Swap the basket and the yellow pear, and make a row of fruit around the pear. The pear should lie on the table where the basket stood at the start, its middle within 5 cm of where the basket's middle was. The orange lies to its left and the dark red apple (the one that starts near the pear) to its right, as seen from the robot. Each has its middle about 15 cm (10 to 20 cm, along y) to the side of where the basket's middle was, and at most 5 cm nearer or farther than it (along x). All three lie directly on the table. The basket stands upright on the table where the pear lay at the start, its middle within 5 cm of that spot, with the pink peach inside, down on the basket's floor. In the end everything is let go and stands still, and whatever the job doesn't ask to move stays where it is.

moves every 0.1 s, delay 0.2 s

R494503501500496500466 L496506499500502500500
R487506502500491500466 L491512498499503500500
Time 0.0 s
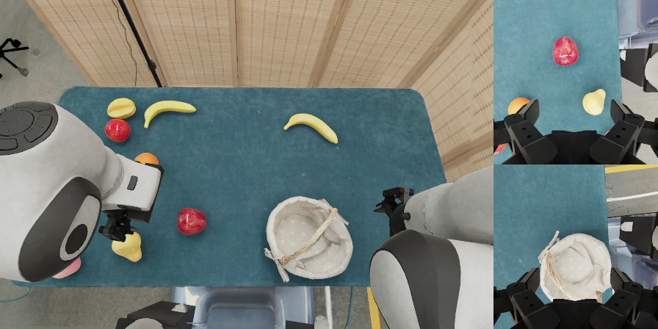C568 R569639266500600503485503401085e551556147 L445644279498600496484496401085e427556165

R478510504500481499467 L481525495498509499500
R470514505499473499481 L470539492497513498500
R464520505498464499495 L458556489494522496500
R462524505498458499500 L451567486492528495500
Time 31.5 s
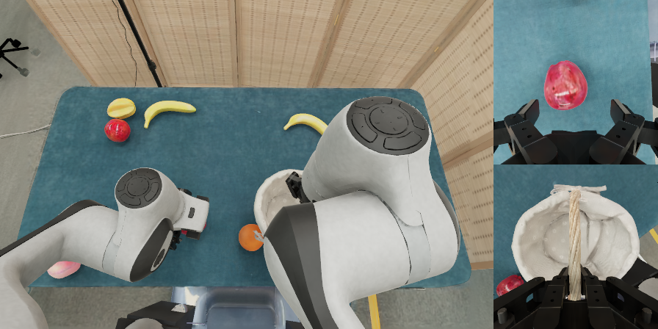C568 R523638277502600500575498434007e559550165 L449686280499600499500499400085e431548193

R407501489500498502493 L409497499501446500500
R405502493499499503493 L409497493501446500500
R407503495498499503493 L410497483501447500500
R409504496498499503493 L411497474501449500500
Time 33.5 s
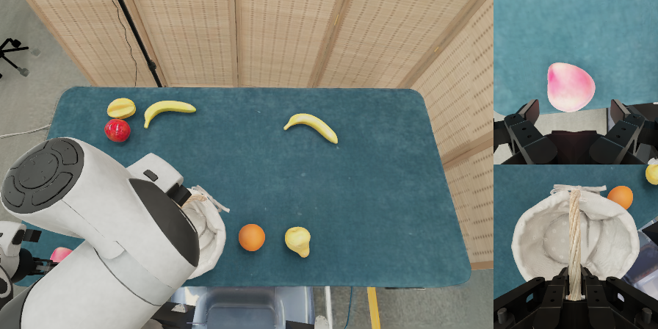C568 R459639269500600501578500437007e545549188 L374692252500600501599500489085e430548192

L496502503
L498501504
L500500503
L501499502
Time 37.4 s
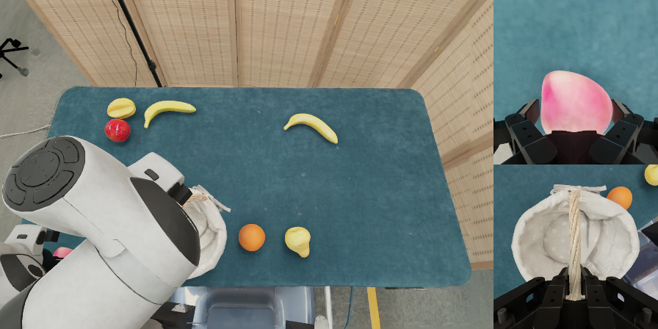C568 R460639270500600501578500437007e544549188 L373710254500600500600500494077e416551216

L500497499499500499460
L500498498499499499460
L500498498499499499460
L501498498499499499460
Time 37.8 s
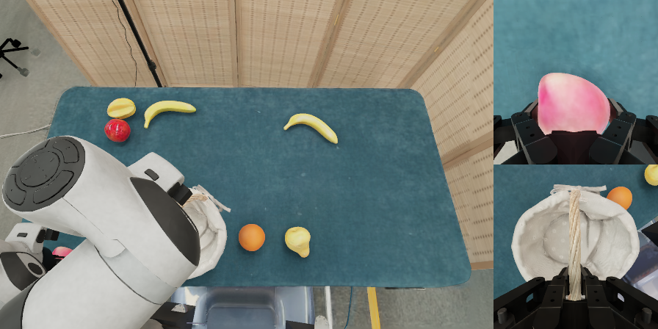C568 R460639270500600501578500437007e544549188 L373710254500600500600500494073e416551217

L501498497
L501498497
L501498498
L501498498
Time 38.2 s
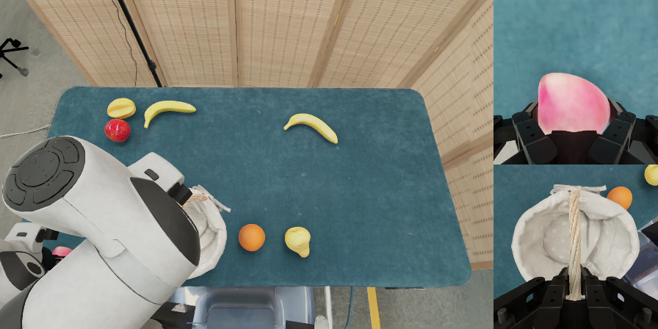C568 R460639270500600501578500437007e544549188 L372709254500600500600499494073e416551217

L502498499
L502498499
L502498499
L502498499
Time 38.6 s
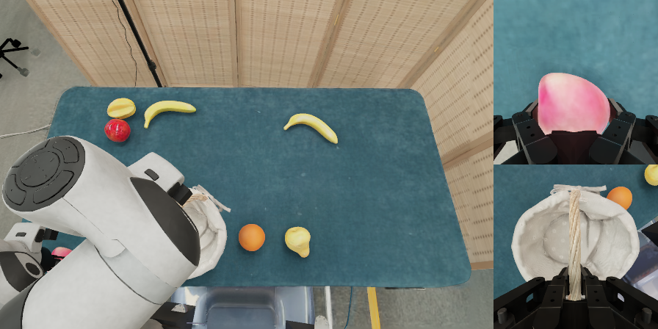C568 R460639270500600501578500437007e544549188 L372709254501600499600499495073e416551217

L502498500
L502498500
L502498500
L501499500
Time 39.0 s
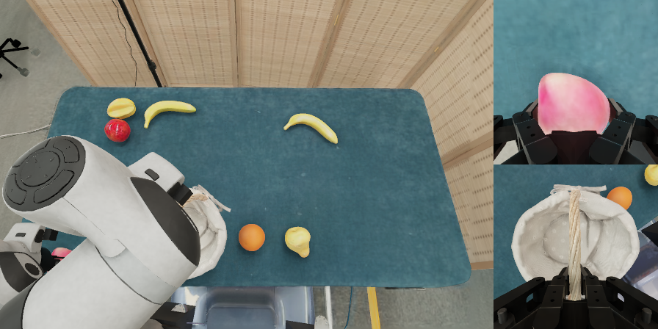C568 R460639270500600501578500437007e544549188 L372709254501600499600499495073e416551216

L501499500
hold
hold
hold
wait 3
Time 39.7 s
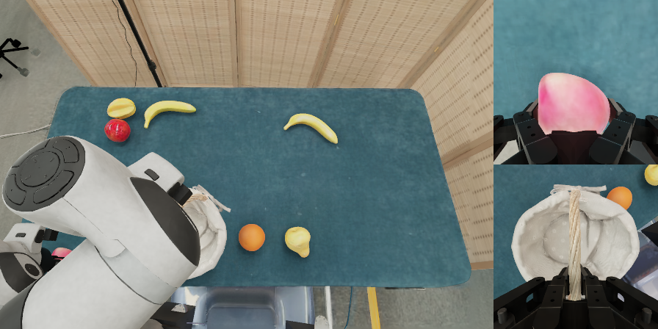C568 R460639270500600501578500437007e544549188 L373709254501600499600499495073e416551215

hold
L499493501
L499485501
R493500499 L498473500498490498490
R486500499 L497462498496481495490
R471500497 L491457497494473493490
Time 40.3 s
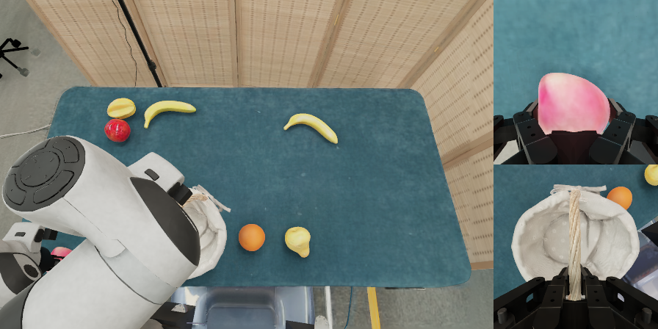C568 R460639270500600501578500437007e544549188 L373707254501600499600499496073e418550212

R457501497 L483454498492469493490
R437505496499500500493 L478459497492471495490
R423510497 L476466496491475496490
R413521498 L478476496492481497490
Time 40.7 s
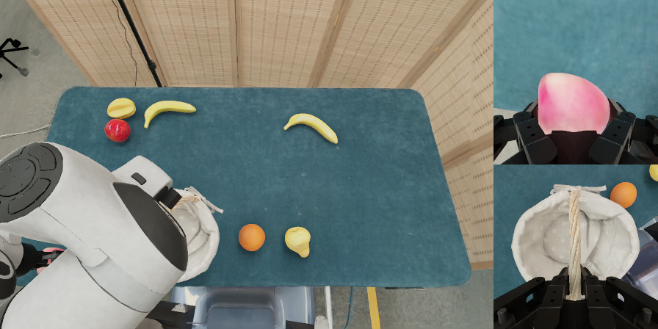C568 R452637267499600502579502439007e542550191 L372695254510599495597491524073e423549202

R408529499 L481483496493486498490
R417541501 L486490497494492499490
R427549502498502499493 L490495498496496499490
R447552505 L493498498496498499490
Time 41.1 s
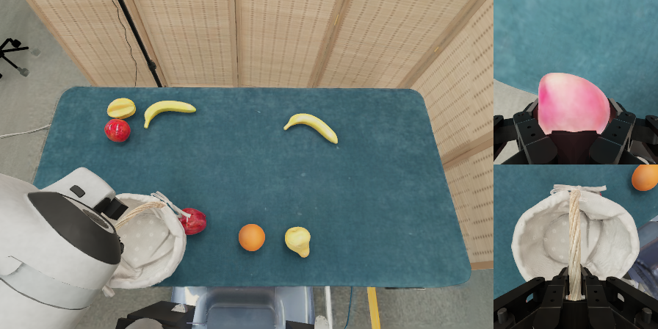C568 R429642264500600502580502440007e533555203 L368688254514599492591490540073e425548198

R461551506 L493500498497498500490
R474542507 L493500498497499500490
R483534507 L493500498497499500490
R488525506 L493500498497499500490
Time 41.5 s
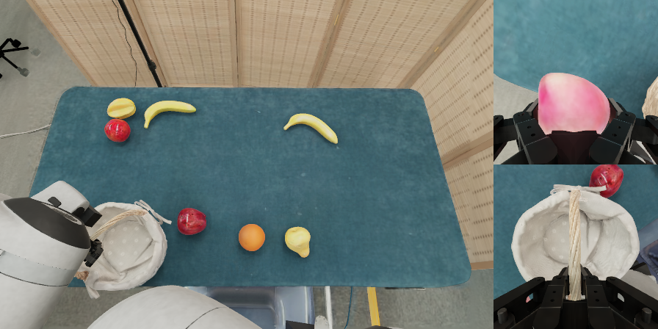C568 R418658264502600500580498440007e523563214 L367688253514599492590490541073e425548198

R490521506 L494501499
R491517504 L496502500
R492516503 L498504500
R492513503 L499504500
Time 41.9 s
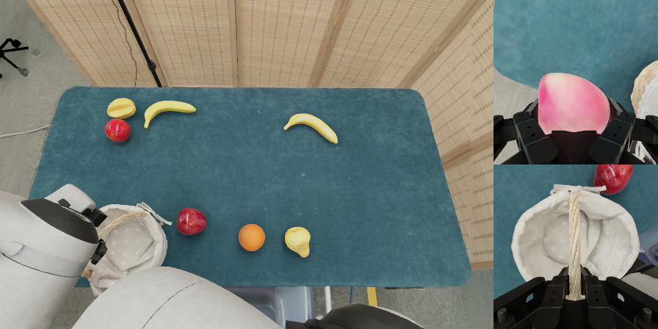C568 R417663265502600499580498440007e520565216 L366687253514599490590491542073e425548199

R493510502 L499503500
R494508502
R494507502
R494506502
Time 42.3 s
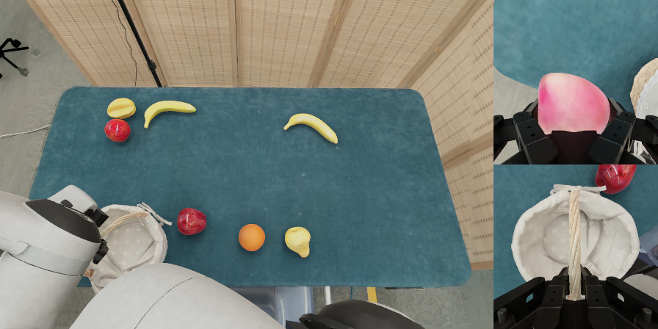C568 R416665265502600499580498440007e520566217 L366688253515598489590492542073e424548200

R494506502
R495506501
R496505501
R498503500
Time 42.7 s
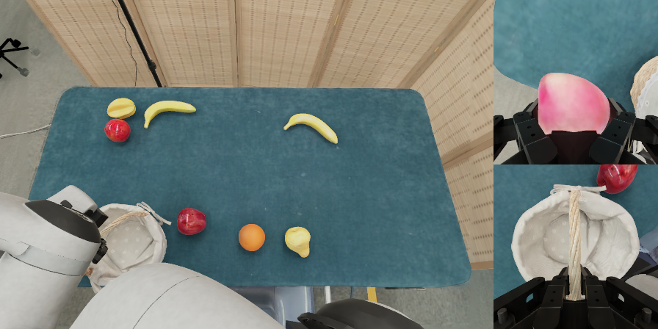C568 R415665265501600501579500439007e520566217 L366688253514598489590492543073e424548201

hold
hold
hold
R499501500499499500540
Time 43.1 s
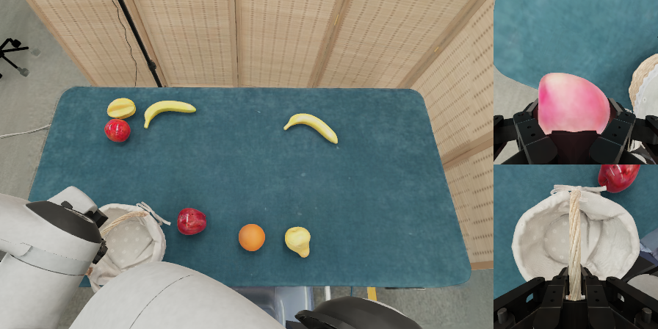C568 R415666265501600501579500438007e519566217 L366688253514598489590492543073e424548201

R499501500499499500540
R499501500499499500540
R500501500499499500533
R500500501500499500521
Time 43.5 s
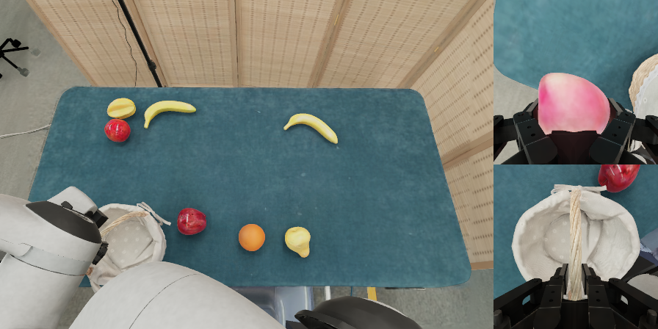C568 R415666265501600501579500438030e519566218 L366688253514598489590492542073e424548201

R500499501500499500510
hold
hold
hold
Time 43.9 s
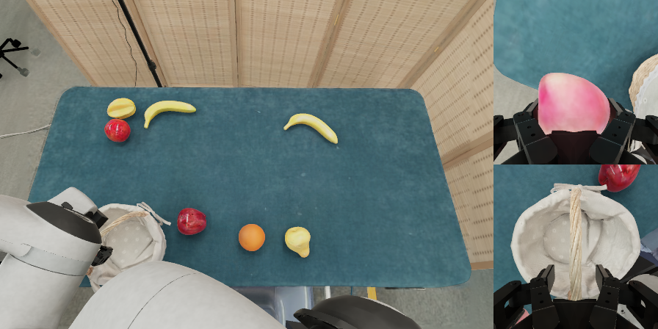C568 R415667265501600501579500438051e519566218 L366688253514598489590492542073e424548201

hold
hold
L502500499
L502501499
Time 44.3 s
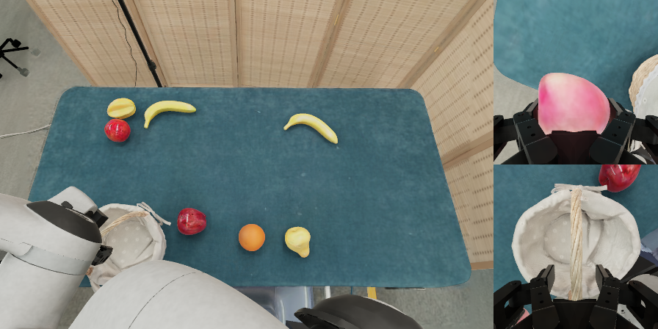C568 R415666265500600501579500439051e519566218 L365688253514598489590492542073e424548201

L502501499
L502501499
R500492500
R500484500
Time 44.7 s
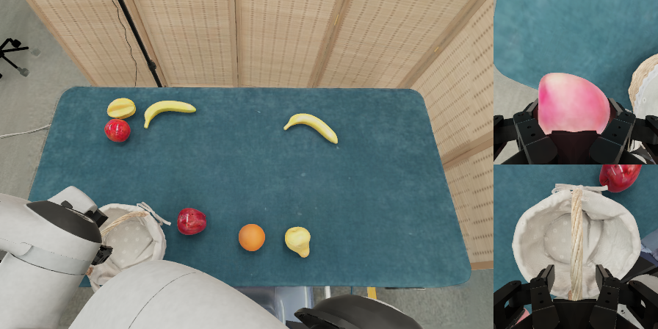C568 R415666265500600501579500439051e519566218 L366688253514598489590492542073e424548200

R502475500499501500500
R504468500
R516473503499506500534 L503495504
R528479505499509500534 L506490509499498500490
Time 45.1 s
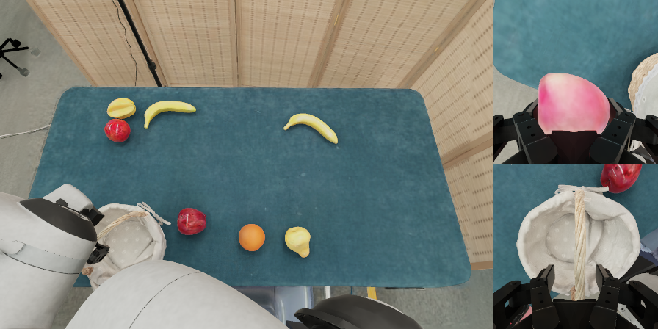C568 R414662266500600501579501439051e520566218 L366688253514598489590492542073e425548200

R548493510499518500534 L514478519498494499490
R565506514499526500522 L522468527496490498490
R579520517499537499510 L532456539493485497490
R587529519500544500500 L539449549492480496490
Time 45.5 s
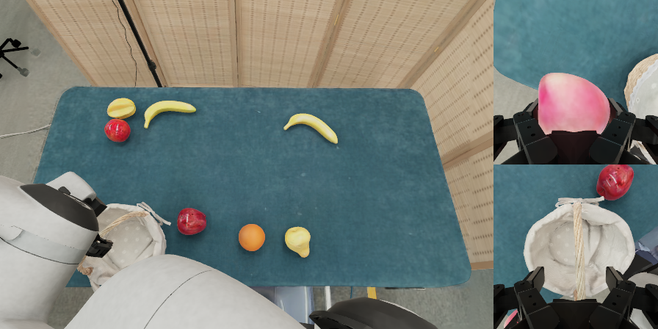C568 R423660273500600500569500428085e524563217 L370683257515598488588493548073e427548198

R587537518501548500500 L548451555491477495490
R585542516501550501500 L554456557490475495490
R573547510501546501500 L556472548490477495490
R562550506501542501500 L556485540491480495490
